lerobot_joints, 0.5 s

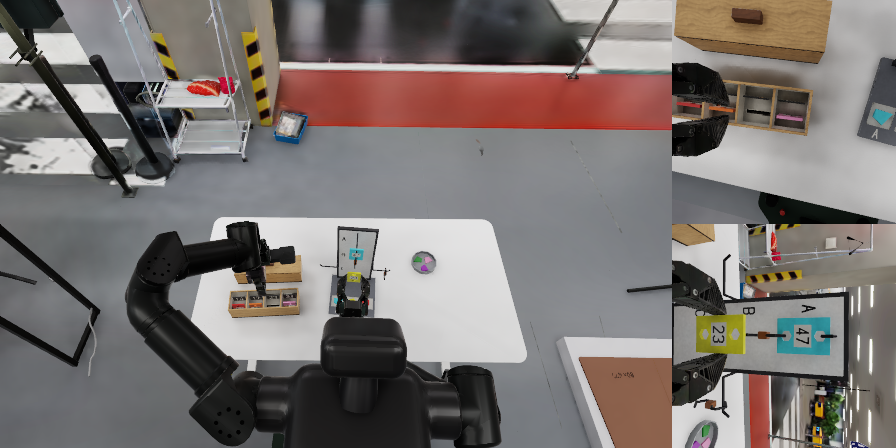R joints -11 -21 62 -119 -25 14 -71, 442 -3 199, 98 -4 -17, -4 -100 0, 44. L joints -129 48 -145 -113 58 49 -39, 399 300 154, -7 -2 -100, -97 -22 7, 13. Camera -123 37 1324, 57 2 -82, 4 -100 0
{"right_j1.pos": -11.2, "right_j2.pos": -21.3, "right_j3.pos": 61.8, "right_j4.pos": -118.5, "right_j5.pos": -25.1, "right_j6.pos": 14.4, "right_j7.pos": -70.7, "right_grip.pos": 46, "left_j1.pos": -129.4, "left_j2.pos": 48.2, "left_j3.pos": -145.1, "left_j4.pos": -113.1, "left_j5.pos": 57.9, "left_j6.pos": 48.6, "left_j7.pos": -38.9, "left_grip.pos": 13}

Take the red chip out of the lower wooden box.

{"right_j1.pos": -10.5, "right_j2.pos": -20.9, "right_j3.pos": 61.3, "right_j4.pos": -118.3, "right_j5.pos": -24.1, "right_j6.pos": 14.6, "right_j7.pos": -70.2, "right_grip.pos": 0, "left_j1.pos": -130.5, "left_j2.pos": 54.1, "left_j3.pos": -155.4, "left_j4.pos": -108.4, "left_j5.pos": 43.5, "left_j6.pos": 35.1, "left_j7.pos": -46.6, "left_grip.pos": 13}
